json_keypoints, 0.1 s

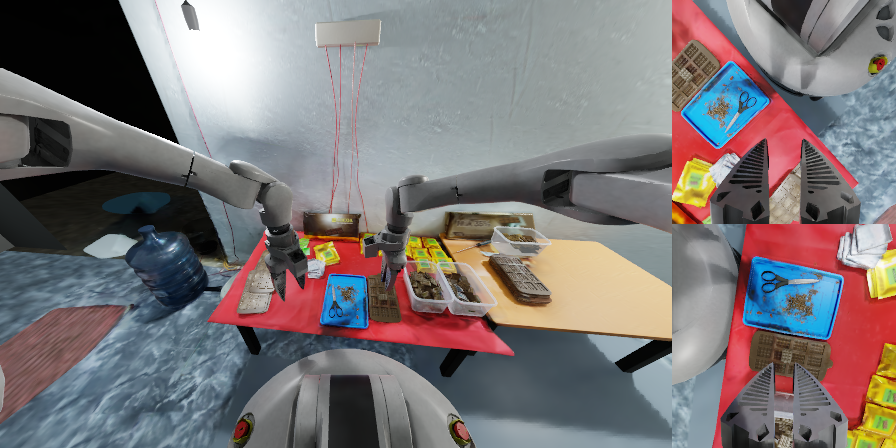R 508 -147 94, -1 0 -100, 99 10 -1, 33. L 442 173 141, 0 0 -100, -65 76 0, 58. Base. Camera 39 25 657, 84 1 -55, 1 -100 -1
{"right": {"points": [509.1, -146.3, 214.4, 481.8, -149.4, 94.6, 534.9, -144.0, 94.2]}, "left": {"points": [442.1, 173.3, 261.2, 416.1, 203.0, 141.3, 467.3, 143.8, 141.1]}, "base": [0.0, 0.0, 0.000]}

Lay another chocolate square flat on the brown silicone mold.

{"right": {"points": [512.6, -154.5, 239.6, 487.0, -160.9, 119.5, 538.6, -148.1, 119.6]}, "left": {"points": [442.0, 173.2, 261.1, 415.4, 203.6, 141.2, 467.8, 142.9, 141.0]}}
